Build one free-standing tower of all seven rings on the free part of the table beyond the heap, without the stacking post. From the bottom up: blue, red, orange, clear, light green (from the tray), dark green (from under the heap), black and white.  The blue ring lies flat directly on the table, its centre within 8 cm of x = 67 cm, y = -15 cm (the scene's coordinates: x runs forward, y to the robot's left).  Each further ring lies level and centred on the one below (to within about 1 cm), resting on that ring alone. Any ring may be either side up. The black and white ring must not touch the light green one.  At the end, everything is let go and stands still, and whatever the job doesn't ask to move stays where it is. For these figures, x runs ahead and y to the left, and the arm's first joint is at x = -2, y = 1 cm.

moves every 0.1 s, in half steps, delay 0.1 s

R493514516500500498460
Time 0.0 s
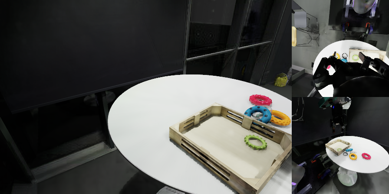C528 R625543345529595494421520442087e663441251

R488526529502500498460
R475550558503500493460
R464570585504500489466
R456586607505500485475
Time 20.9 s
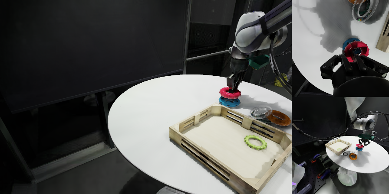C528 R607599432500600500420500440029e644481329

R504522501
R503510505
R502502508
R502500508
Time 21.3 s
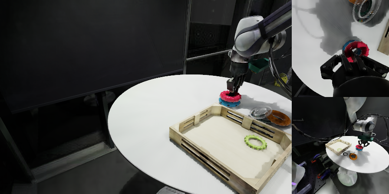C528 R608602431500600499420500440029e644483330

R501500506
R503502505
R503502504502500502514
R503502504502500502513
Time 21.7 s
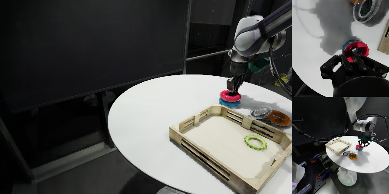C528 R608602431500600499420500440029e644483330

R502502502500500500513
R500502500500500500507
hold
hold
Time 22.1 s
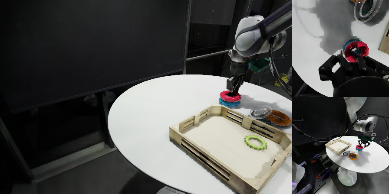C528 R608602432500600500420500440042e644483330

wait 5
R500476500
R500450500
R513414483502500502500
R525384462
R558398413501500504500
R587422368499500506500
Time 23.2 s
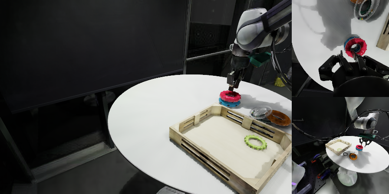C528 R609593433500600503420502440042e645478327

R609454335502498508495
R618476317504498509495
R616486309504498511500
R609486304504496511500
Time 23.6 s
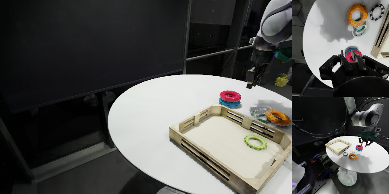C528 R624587419497600505419501441037e652463315

R592510322506496509500
R578532341506496509500
R546550385505496505500
R517560425503496505500
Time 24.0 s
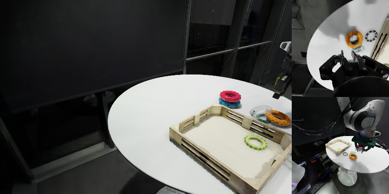C528 R638591398493599508419499441037e658453303

R500538459
R490518480
R490504490
R492498491
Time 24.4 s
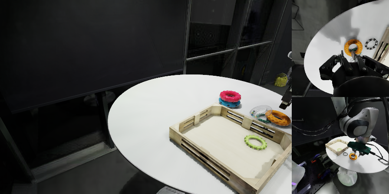C528 R641597392492599509419499441037e659453303

R492498491
R492498489
R494498491
R498498490
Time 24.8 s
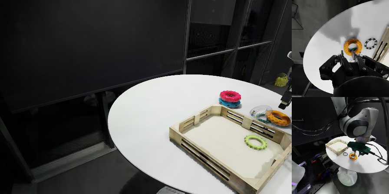C528 R640597392491599509420498440037e659453303

R501498494
R501496496
R502496498
R500494498
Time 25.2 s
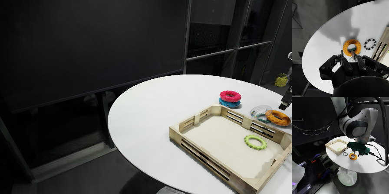C528 R639597391490599509420498440037e660452303

R500496498
R500496498
hold
hold
hold
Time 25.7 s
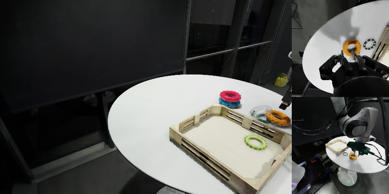C528 R640597391490599509420498440037e660452302

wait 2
R500520502500500502500
R503538504503500505500
R501556506504500507500
R498572511504500507500
R497570513503500505500
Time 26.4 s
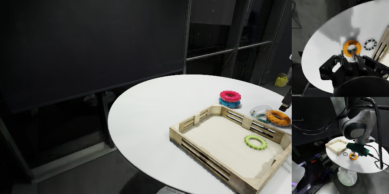C528 R640600390489599510420497440037e660453304

R493562514
R493542516
R493526516
R496514519
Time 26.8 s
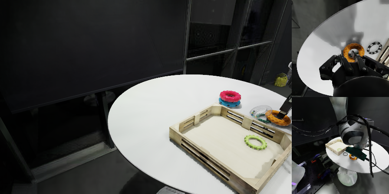C528 R640607389487599511420496440037e661457309

R496510519
R498510519
R497510517
R497510515500498502463
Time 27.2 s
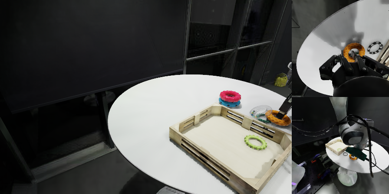C528 R639607390487598511420496440037e661457310

R498510511500498502463
R499508506500500500466
R500504502500500500475
R500502500500500500483
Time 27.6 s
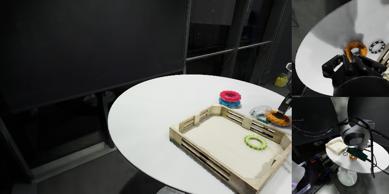C528 R639608392486598512420496440016e662458311

R500500498500500500485
R500500498500500500485
R500500498500500500485
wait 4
R514498489
R529494482
R541492473
R554490465
R555476460
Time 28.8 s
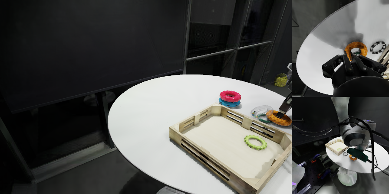C528 R641608392485598512420496440015e663458311

R554462456
R539424461497500496490
R520386469495500495490
R480364504493498493490
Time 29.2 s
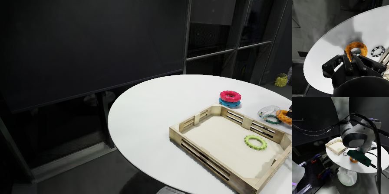C528 R648605389486598512420496440015e666456307

R448356533492500491490
R416388570491502487490
R395428597489502486490
R391466614487504484490
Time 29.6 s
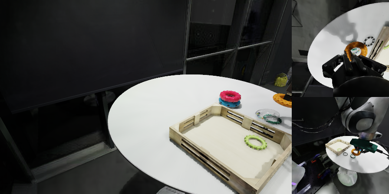C528 R640587396488599510421497439015e662451300

R394494630487504484490
R400510641487506484490
R404516648489506484490
R409520645489506484490
